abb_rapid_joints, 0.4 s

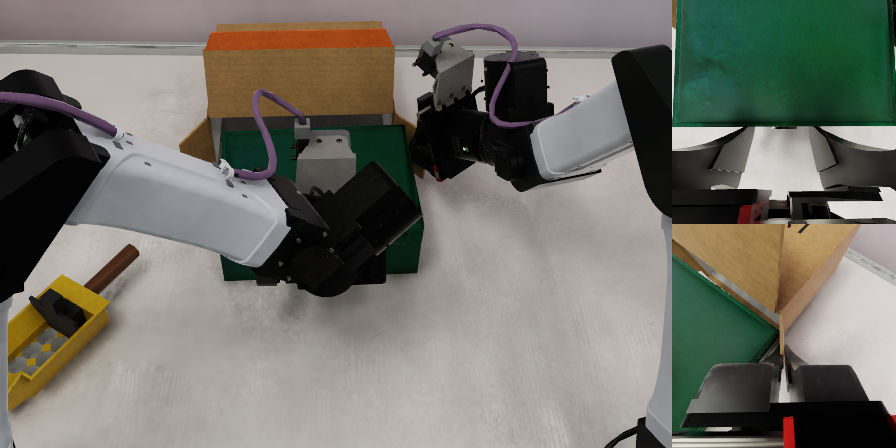R joints 16 115 60 27 -24 -13, 472 -104 54, 66 62 -43, 68 -73 0, 3. L joints -61 107 63 -15 -45 -50, 296 14 48, 79 6 -61, 7 -100 -1, 82. Camera -246 -5 699, 67 0 -74, 1 -100 1
T_ROB_R: MoveAbsJ [15.6,115.0,59.8,27.0,-24.2,-12.6], vmax, fine, tool0;
T_ROB_R: g_MoveTo 2.8;
T_ROB_L: MoveAbsJ [-60.7,107.4,62.7,-15.1,-44.9,-49.6], vmax, fine, tool0;
T_ROB_L: g_MoveTo 81.6;

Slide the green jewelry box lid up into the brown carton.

T_ROB_R: MoveAbsJ [12.3,115.9,61.6,23.6,-30.9,-16.7], vmax, fine, tool0;
T_ROB_R: g_MoveTo 0.0;
T_ROB_L: MoveAbsJ [-58.9,108.6,63.9,-13.0,-42.9,-47.2], vmax, fine, tool0;
T_ROB_L: g_MoveTo 82.0;
